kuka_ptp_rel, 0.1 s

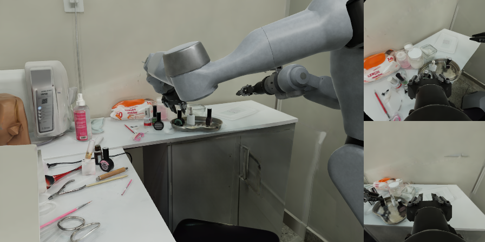R joints -47 71 -19 117 48 -25 78, 526 -115 130, 89 -26 -37, -28 -96 0, 34. L joints -1 -47 39 -72 -42 32 40, 648 109 65, 34 -61 -72, -87 -50 1, 34. Camera -255 902 438, 71 -63 -32, -66 -75 0

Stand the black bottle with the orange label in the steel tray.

R: GRIP(35.2)
L: PTP_REL {A1 -0.28, A2 1.46, A3 -0.25, A4 -1.24, A5 -0.83, A6 0.59, A7 -0.25}
L: GRIP(35.0)
